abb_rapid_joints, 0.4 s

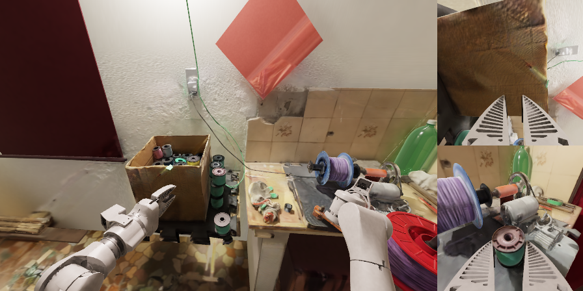R joints -70 7 18 -118 15 -50 -43, 410 -532 89, 55 -67 -49, -77 -63 0, 62. L joints 109 18 -12 -134 -109 15 16, 366 198 182, 93 -31 -18, 14 -14 98, 31. Base. Camera -118 27 613, 89 0 -45, 0 -100 0
T_ROB_R: MoveAbsJ [-69.9,7.1,17.8,-118.0,14.5,-49.6,-43.4], vmax, fine, tool0;
T_ROB_R: g_MoveTo 62.0;
T_ROB_L: MoveAbsJ [108.8,18.2,-12.2,-134.5,-108.6,15.3,15.8], vmax, fine, tool0;
T_ROB_L: g_MoveTo 31.1;
Set_base [0.0,0.0,0.0];

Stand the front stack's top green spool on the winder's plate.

T_ROB_R: MoveAbsJ [-70.4,7.1,17.6,-117.1,14.4,-48.2,-43.1], vmax, fine, tool0;
T_ROB_R: g_MoveTo 55.8;
T_ROB_L: g_MoveTo 31.6;
Set_base [0.1,-0.1,0.0];
